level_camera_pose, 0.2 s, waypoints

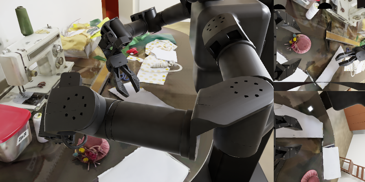R -16 528 795, 47 70 -54, -76 2 -65, 51. L -146 483 508, 1 81 59, 100 0 -2, 92. Camera 612, 0 55 84, 100 -1 0
R496632449547570446424502435051 L464621377501581559600500498092

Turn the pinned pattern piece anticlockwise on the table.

R490623454545571445423500436060
